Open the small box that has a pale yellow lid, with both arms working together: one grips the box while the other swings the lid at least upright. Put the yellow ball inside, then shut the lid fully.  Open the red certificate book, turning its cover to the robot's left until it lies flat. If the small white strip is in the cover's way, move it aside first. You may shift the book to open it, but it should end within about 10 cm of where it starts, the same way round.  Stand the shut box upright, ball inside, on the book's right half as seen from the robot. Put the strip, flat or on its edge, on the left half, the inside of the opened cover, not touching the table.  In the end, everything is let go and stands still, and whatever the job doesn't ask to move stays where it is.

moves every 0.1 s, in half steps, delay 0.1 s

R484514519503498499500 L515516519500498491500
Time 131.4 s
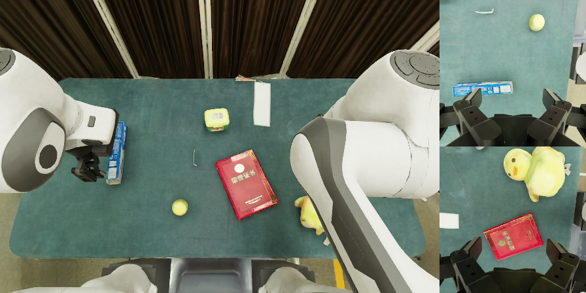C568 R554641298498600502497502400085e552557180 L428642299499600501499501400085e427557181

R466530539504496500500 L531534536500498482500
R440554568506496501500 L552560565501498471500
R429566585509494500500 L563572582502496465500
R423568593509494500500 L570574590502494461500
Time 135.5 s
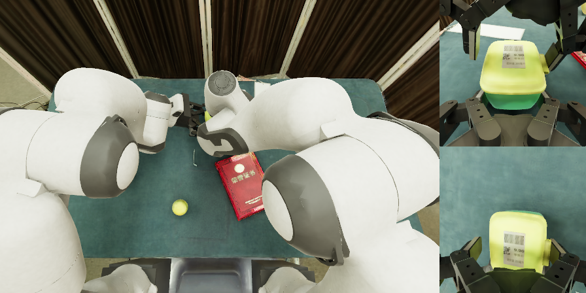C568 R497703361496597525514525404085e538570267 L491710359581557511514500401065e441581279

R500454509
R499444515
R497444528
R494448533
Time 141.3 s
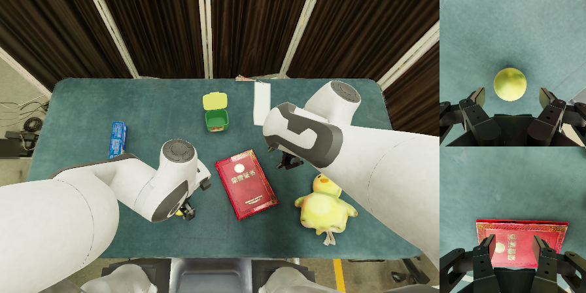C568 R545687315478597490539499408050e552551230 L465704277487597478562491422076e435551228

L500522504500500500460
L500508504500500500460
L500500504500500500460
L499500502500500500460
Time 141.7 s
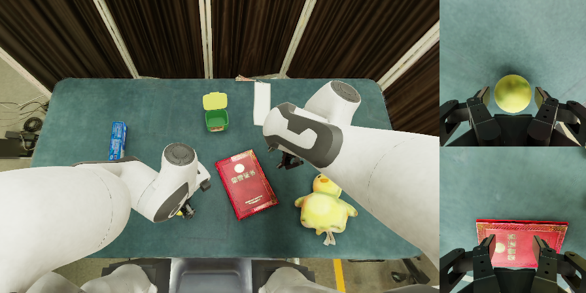C568 R545687315478597490539499408050e552551230 L465708278487597479562491422059e438552234

L499500502500500500460
L499500502500500500460
L500502500500500500460
L500502500500500500460
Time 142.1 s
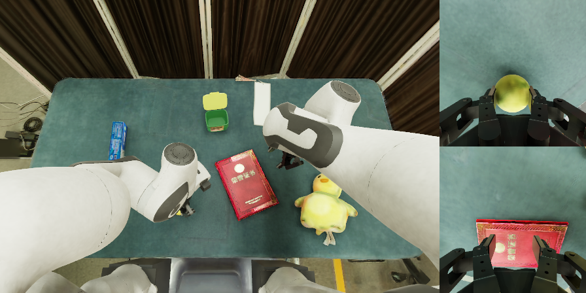C568 R545687315478597490539499408050e552551230 L465708278487597479562491422040e438552233

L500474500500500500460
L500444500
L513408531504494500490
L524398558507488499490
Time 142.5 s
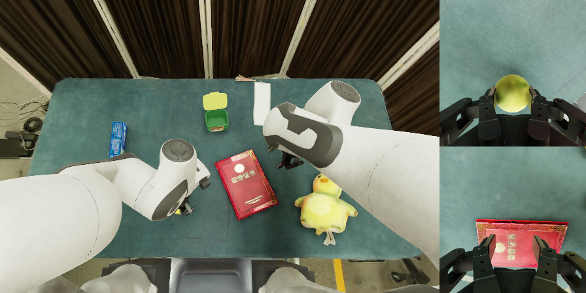C568 R545687315478597490539499408050e552551230 L465701279487597479562491422040e435551228

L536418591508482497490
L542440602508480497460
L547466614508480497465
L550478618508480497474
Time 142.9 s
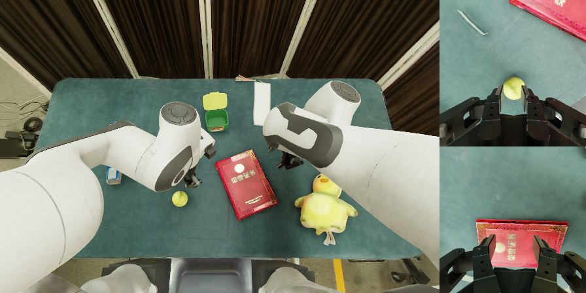C568 R545687315478597490539499408050e552551230 L472685298492598485572495430021e433550225

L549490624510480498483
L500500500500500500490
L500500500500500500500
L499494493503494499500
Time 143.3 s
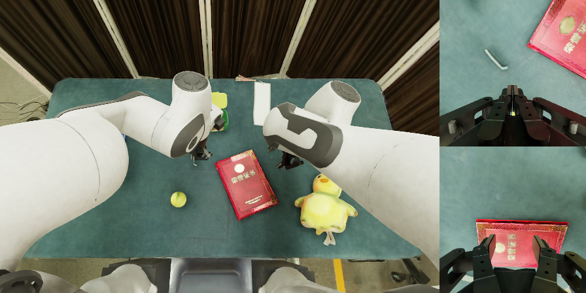C568 R545687315478597490539499408050e552551230 L477684311494599487577496436001e438553236

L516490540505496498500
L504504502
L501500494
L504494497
